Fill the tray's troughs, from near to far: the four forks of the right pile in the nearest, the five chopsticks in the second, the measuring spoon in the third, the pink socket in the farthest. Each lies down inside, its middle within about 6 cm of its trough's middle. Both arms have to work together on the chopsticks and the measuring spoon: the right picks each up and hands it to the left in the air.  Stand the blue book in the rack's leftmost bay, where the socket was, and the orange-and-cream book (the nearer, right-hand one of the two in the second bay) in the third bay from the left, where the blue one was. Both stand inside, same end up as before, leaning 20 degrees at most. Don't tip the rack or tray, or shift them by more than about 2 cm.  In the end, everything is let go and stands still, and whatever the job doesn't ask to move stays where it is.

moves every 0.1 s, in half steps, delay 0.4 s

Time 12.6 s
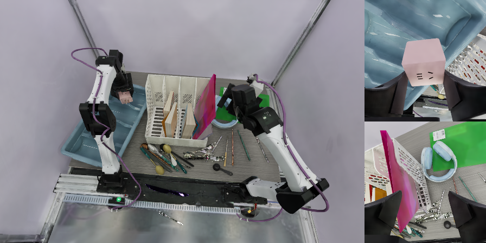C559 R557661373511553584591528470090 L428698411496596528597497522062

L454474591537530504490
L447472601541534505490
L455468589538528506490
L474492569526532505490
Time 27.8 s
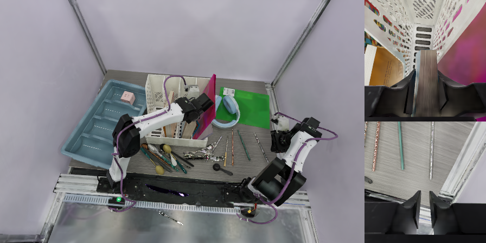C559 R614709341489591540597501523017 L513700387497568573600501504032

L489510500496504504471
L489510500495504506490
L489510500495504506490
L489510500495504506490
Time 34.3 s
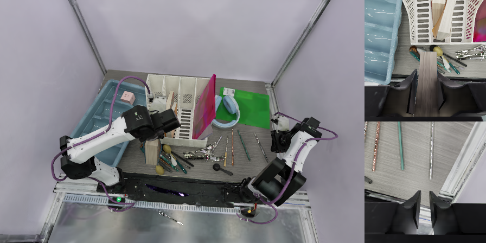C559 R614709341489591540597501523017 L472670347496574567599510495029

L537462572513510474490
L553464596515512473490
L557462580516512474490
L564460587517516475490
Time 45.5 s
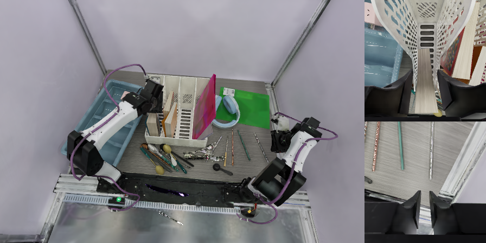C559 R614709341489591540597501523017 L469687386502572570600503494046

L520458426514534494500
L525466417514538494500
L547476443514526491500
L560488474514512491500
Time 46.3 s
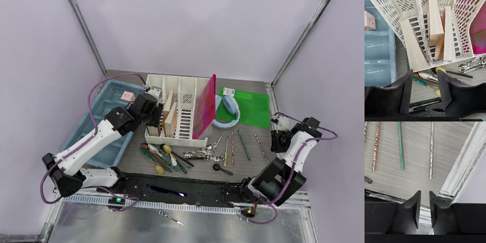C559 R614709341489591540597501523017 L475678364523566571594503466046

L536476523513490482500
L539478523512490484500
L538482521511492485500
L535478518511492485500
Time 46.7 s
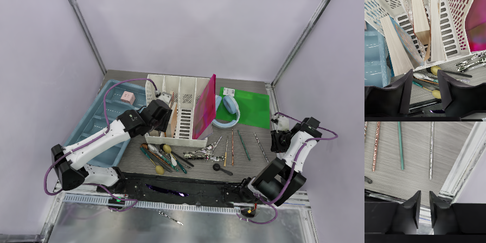C559 R614709341489591540597501523017 L481684364521568570594505467046

L532472519512492484500
L532472519514494485500
L533472517514494485500
L530468517512494484500
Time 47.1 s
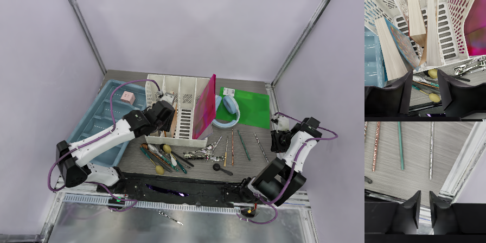C559 R614709341489591540597501523017 L484687366519568571595506469046

L525466515512496484500
L519464515512496484500
L519460515512496484500
L518462513511496485500
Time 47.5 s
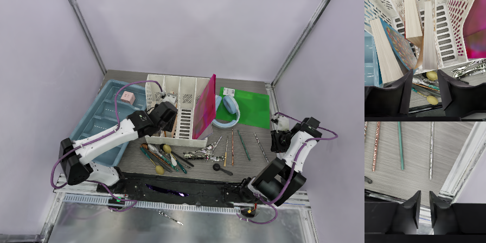C559 R614709341489591540597501523017 L486688366518567572595506471046

L516462512511496485500
L517464511509498487500
L514466508508500488500
L510470507508500491500
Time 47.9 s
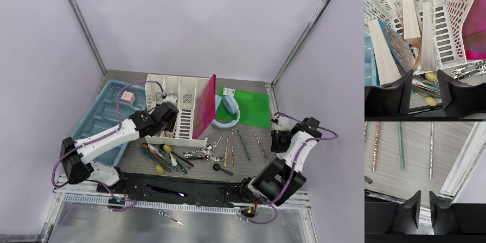C559 R614709341489591540597501523017 L487688367518567572596505472046

L507476504505500494500
L501486501
L499492499
L496496499
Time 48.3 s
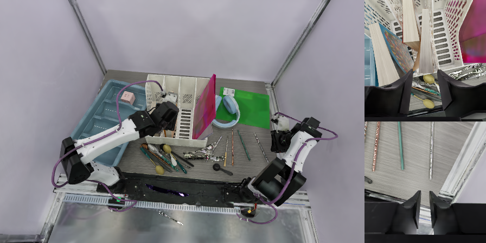C559 R614709341489591540597501523017 L489686368520564575596502473046

L496498499
L497500497
L497500497
hold
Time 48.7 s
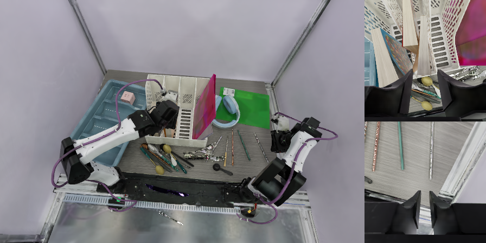C559 R614709341489591540597501523017 L489684368520562576596501473046

L497502497
L497502497
L499502499
L499504499
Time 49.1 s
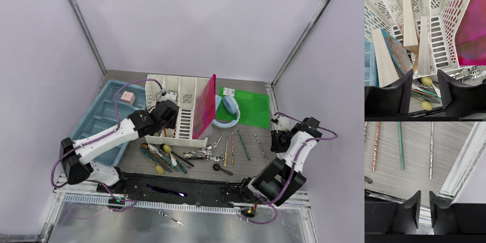C559 R614709341489591540597501523017 L489684368521562576596501473046

L499504499
L496518502
L493532502
L493550502
L496568499
L497586500
L502586504
L504568504
L505556507
L506548508
L503554508
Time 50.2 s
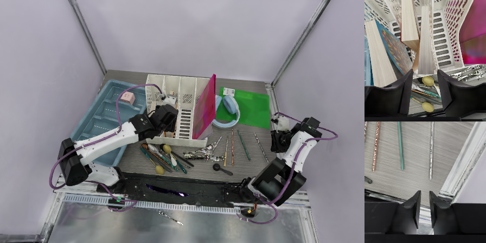C559 R614709341489591540597501523017 L488693367520563575596502473046

L500550506
L502546510
L500544511
L499546513
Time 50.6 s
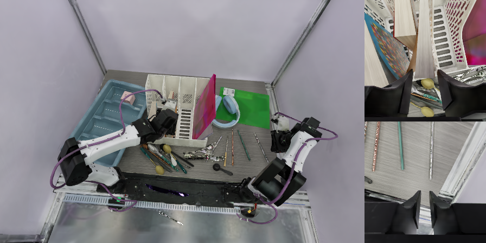C559 R614709341489591540597501523017 L489698368521562576596501473046

L501548514496502504500
L502548515495502506500
L503546514495502506500
L502542510495504506500
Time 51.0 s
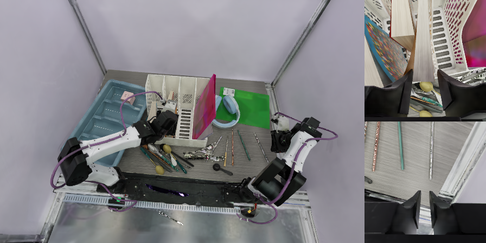C559 R614709341489591540597501523017 L489699369522560577596499473046

L500536506495504506500
L500532503496504504500
L499534501494504503500
L499534501494504503460
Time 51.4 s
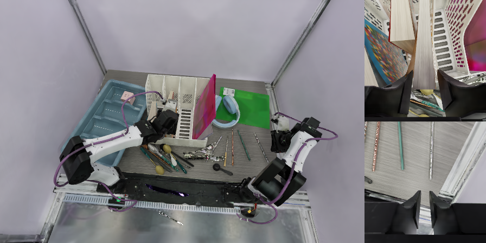C559 R614709341489591540597501523017 L490701371521560577597500474046

L499534501493504505460
L497534500495502506466
L498532496495502506476
L495532493495502506476
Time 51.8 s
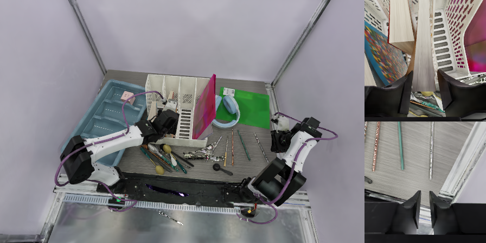C559 R614709341489591540597501523017 L490701371521560577596499474035

L494532492492502506476
L493532490492500506490
L491530489490500507490
L491530489490500507490
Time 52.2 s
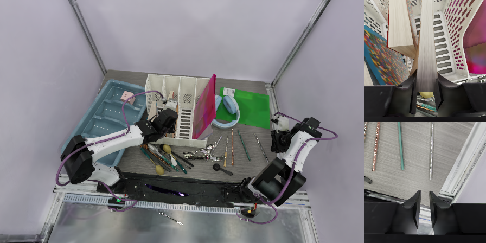C559 R614709341489591540597501523017 L491701373522559578596499473025

L491530489490500507490
L491530489490500507490
L491530489490500507490
L491530489490500507490
L491530489490500507490
L491530489490500507490
L491530489490500507490
L491530489490500507490
L491530489490500507490
L491530489490500507490
L491500489490500507490
L491472492490500507490
L493426493490500507490
L493384496492500506490
L496342499
L499358504504498496490
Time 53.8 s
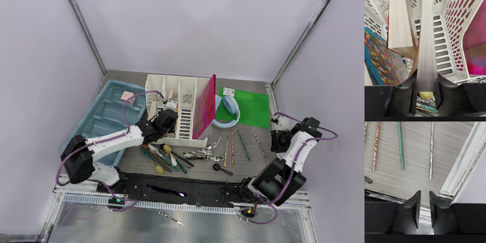C559 R614709341489591540597501523017 L491701373522559578596499473025

L497348506507498493490
L492368488507498495490
L492364473507498495490
L489386444508498494490
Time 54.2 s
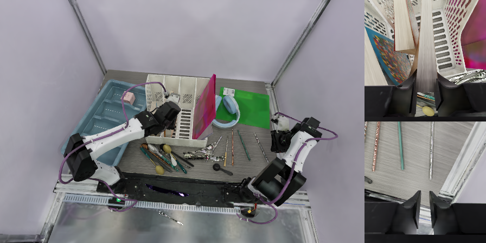C559 R614709341489591540597501523017 L491688373520565573596502472025

L486416418508496494490
L481442406508494494490
L479444405511488491490
L478438412515480487490
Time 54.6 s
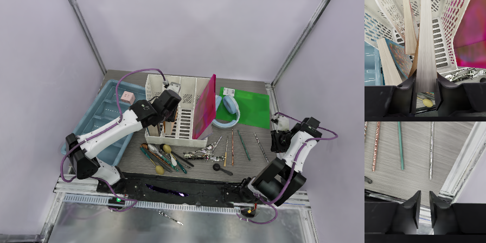C559 R614709341489591540597501523017 L491675371521566573595502470025

L478442436515478487490
L506444464515470487490
L532440492515462484490
L553438508519458482490
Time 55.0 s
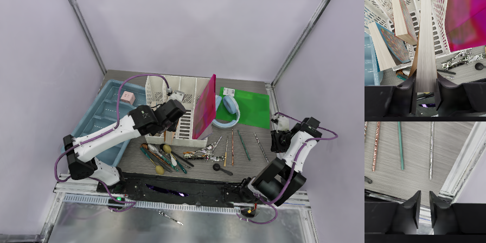C559 R614709341489591540597501523017 L494674354522568570594504466025

L563448526518460484490
L555452540516460485490
L527444541518468487490
L504442564519476485490
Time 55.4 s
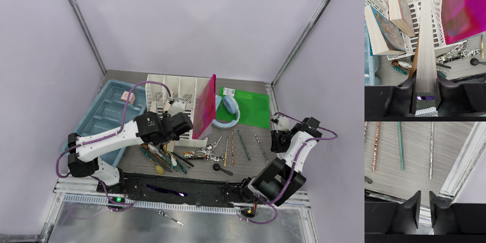C559 R614709341489591540597501523017 L500673348516568571597504475025

L479444581518482489490
L474440604519486491490
L486444612518492489490
L504446607518498489490
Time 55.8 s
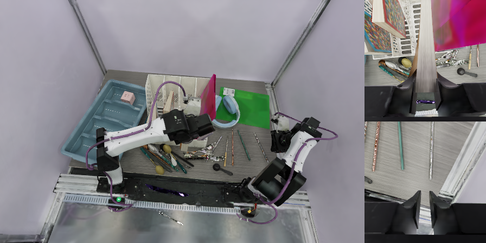C559 R614709341489591540597501523017 L511676351509568572599503485025

L515448601515502487490
L519472583515504487490
L517494567515504487490
L513490539515504487490
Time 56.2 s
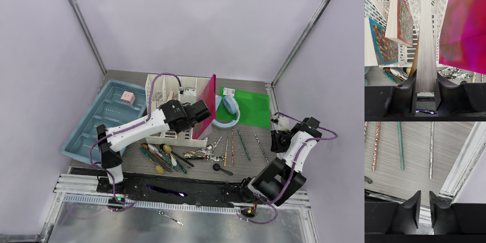C559 R614709341489591540597501523017 L506676366502567574600504493025

L511510518514502488490
L509512508516502485490
L506522505518500484490
L504494504518498481490
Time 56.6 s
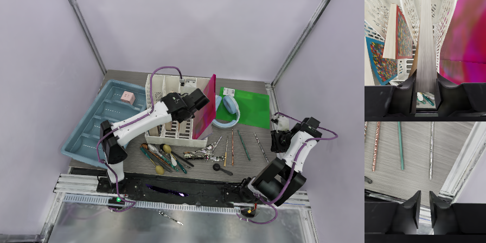C559 R614709341489591540597501523017 L507682377502568574600505492025

L513472509520498478490
L520460513522498474490
L513472509520498478490
L510478507518498481490
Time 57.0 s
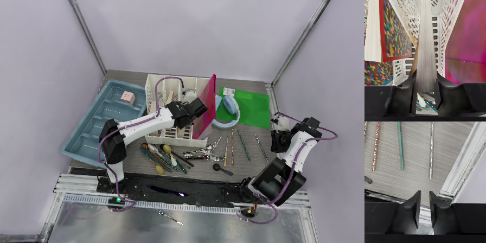C559 R614709341489591540597501523017 L506698375500570571599510491025

L509480505514498485490
L509484505514498488490
L507484504511498491490
L506486503510498493490
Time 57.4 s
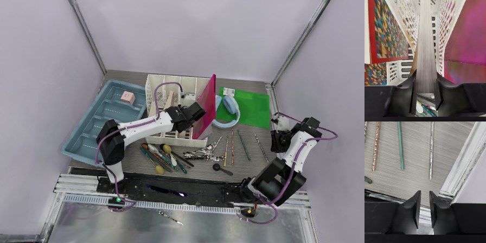C559 R614709341489591540597501523017 L507700376504566575600503491025

L506490500507498493490
L504496498507498493490
L503502497505498494490
L504504496
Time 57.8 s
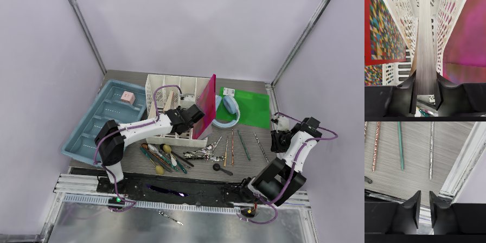C559 R614709341489591540597501523017 L508701377506564576600501491025

L504502496
L505502494
L504504493
L504504493
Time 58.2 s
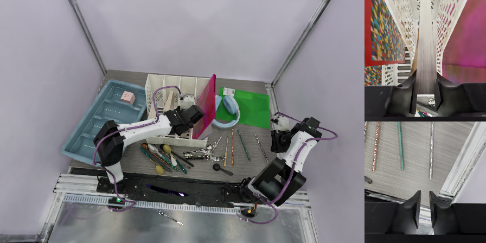C559 R614709341489591540597501523017 L508701378507562578600500492025

L504504493
L504504493
L504502493
L504504493
L504504493
L504502493
L504504493
L504504493
L504504493
L503504494
L501504496
L501504496
L501504496
L501504496499500499521
L503504494499500499521
L503502494499500499520
L504492496
L503482500
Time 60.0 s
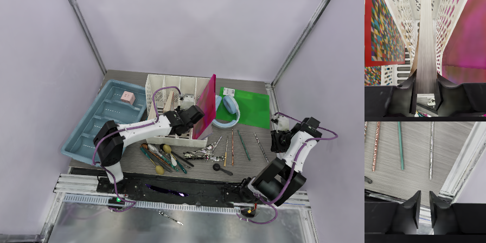C559 R614709341489591540597501523017 L508701378507562578600499492025

L501482501
L501482501
L499470475
L498460446
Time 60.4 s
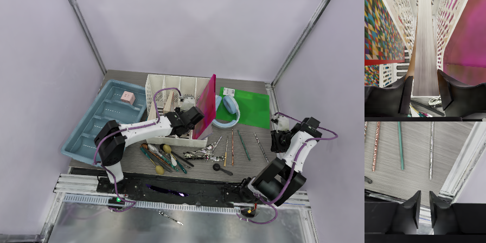C559 R614709341489591540597501523017 L508704377506563577600500492045

L496458445
L489450435504502501500
L482450434504504504500
L477454430503506506500
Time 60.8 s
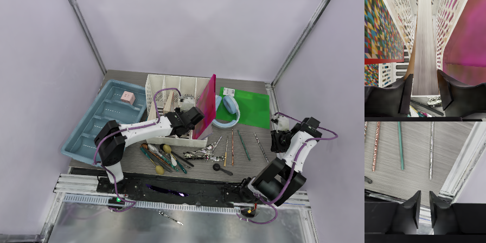C559 R614709341489591540597501523017 L509704375507564576600500491045

L480464430500518511500
L480476433499528516500
L478488441497538521500
L478504441495546526500
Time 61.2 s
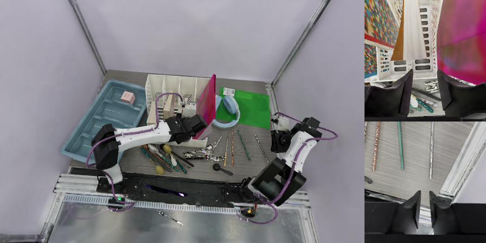C559 R614709341489591540597501523017 L510700363511565575599500486045

L482514440491552530500
L486518441491554530500
L491518445490556529495
L492520447490556529495
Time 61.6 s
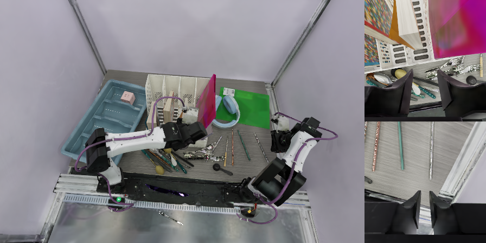C559 R614709341489591540597501523017 L510696354519566573596504472045

L494520451488558527495
L495520452488558527500
L494524456488558527500
L494526459488558527500
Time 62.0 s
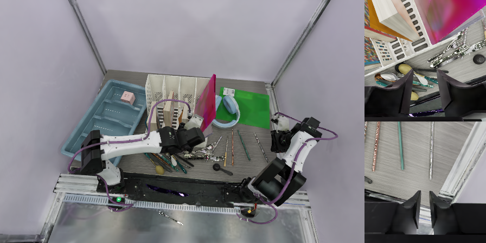C559 R614709341489591540597501523017 L510699346527572564586512450040

L497528462485558527500
L499532463485560527500
L500536467484560529500
L503540473484560529500
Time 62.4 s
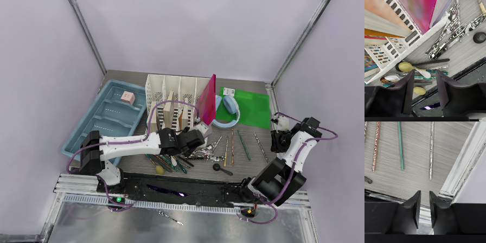C559 R614709341489591540597501523017 L511701341534578553570517430039

L508542480483558530500
L511538485483558528500
L523532496481558521500
L528530502479558514500
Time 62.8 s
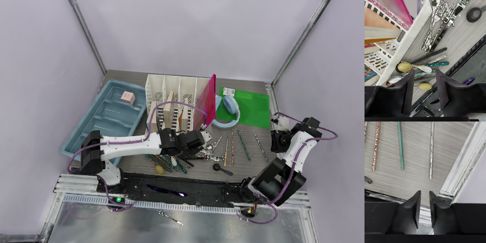C559 R614709341489591540597501523017 L512705336536585538548518414039

L543538512481554509495
L555548521482548505495
L557546520486542503500
L560548523490530499500
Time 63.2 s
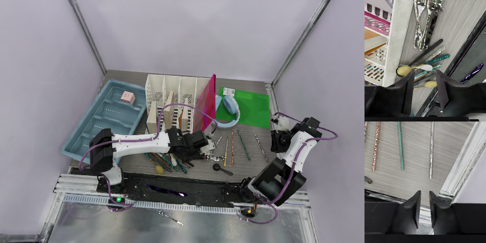C559 R614709341489591540597501523017 L514712334532592523524515404039

L562540524494522495500
L560532526497514492500
L553526528498510490500
L542516522498506490500
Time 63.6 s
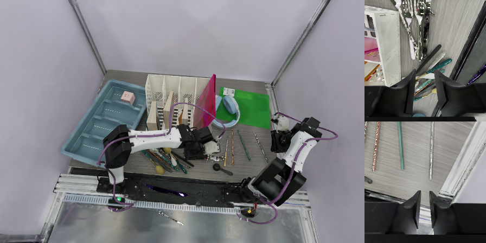C559 R614709341489591540597501523017 L519721337528595510506508401035

L532514519498506490500
L527514515498506490500
L525516512500506492500
L519520509498504493500
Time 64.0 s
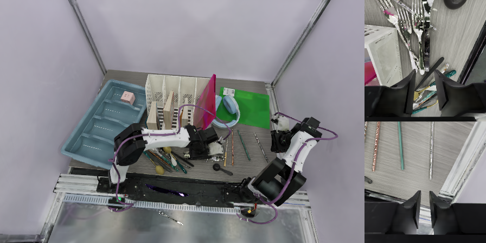C559 R614709341489591540597501523017 L525728339529595508502507400035

L512524508498504496500
L507528507
L502532504
L497532503496504502500
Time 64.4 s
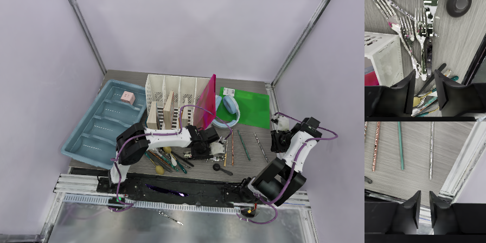C559 R614709341489591540597501523017 L527729340532594508502508400035

L496528502494504503500
L496524502496504502500
L496520502496504502500
L496518502496504502500
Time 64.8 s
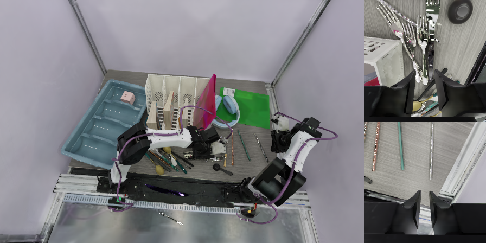C559 R614709341489591540597501523017 L529730341533594509502509400035

L493516502496504502500
L493516502496504502500
L494512500
L499506499
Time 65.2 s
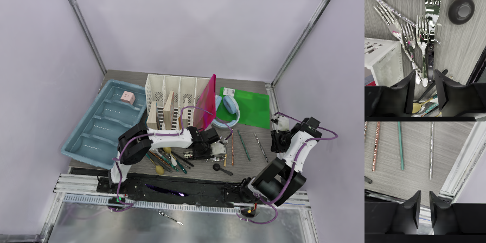C559 R614709341489591540597501523017 L529731341533594509502509400035

hold
hold
hold
hold
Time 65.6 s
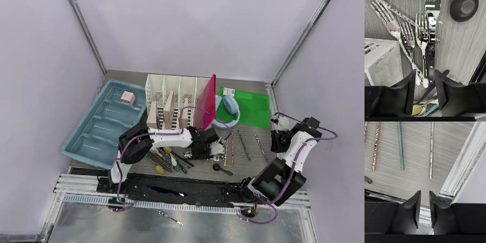C559 R614709341489591540597501523017 L528733341533594507501507400035

hold
L505506494
L511510491
L511518491
L507522493
L505522494
L504520493
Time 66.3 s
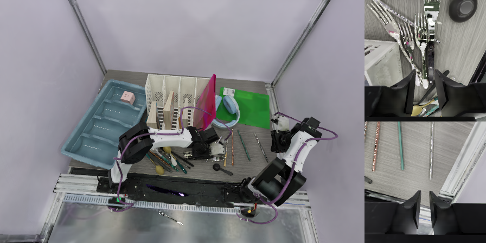C559 R614709341489591540597501523017 L529734341533594506500507400035

L505518494
L507516495
L505516494
L505516494
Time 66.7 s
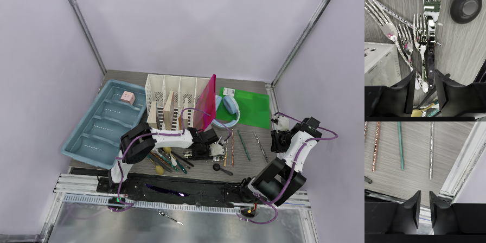C559 R614709341489591540597501523017 L529737341533594506500506400035

L505518494
L505518494
L505514494
L505512494
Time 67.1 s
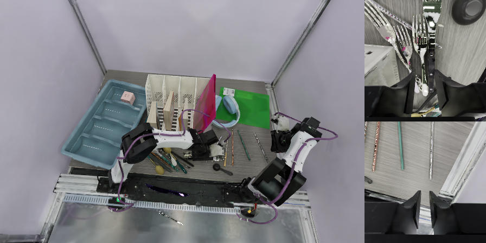C559 R614709341489591540597501523017 L529739341533594506500507400035

L505512494
L505512494
L505512494
L505512494
L505512494
L505512494
L505512494
L505512494
L505512494
L505512494
L505512494
L505512494500498500466
L505512494500498500466
L504512496500498500477
L501512496500498503482
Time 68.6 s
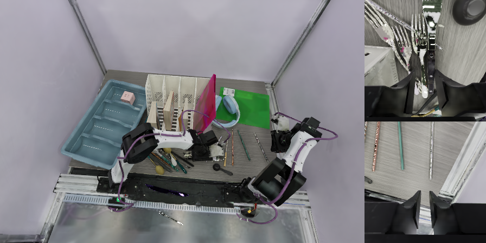C559 R614709341489591540597501523017 L529740341533594506500506400035

L500512494500498503482
L498512496500498503482
L498502496
L497494494
